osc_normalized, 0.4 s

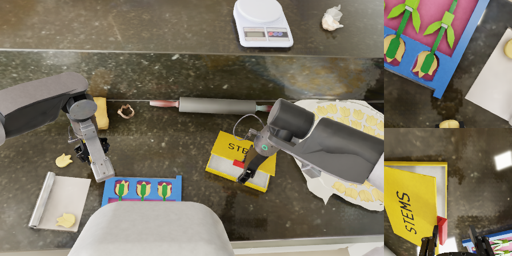R 363 -216 105, 7 16 -98, -92 40 0, 50. L 442 186 37, 0 0 -100, -41 91 0, 32. Camera -7 11 846, 56 -11 -82, -6 -99 9

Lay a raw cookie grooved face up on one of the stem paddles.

[-0.046, 0.024, -0.329, -0.051, 0.017, 0.004, -0.43, -0.247, -0.204, 0.015, -0.004, 0.009, -0.324, 0.14]
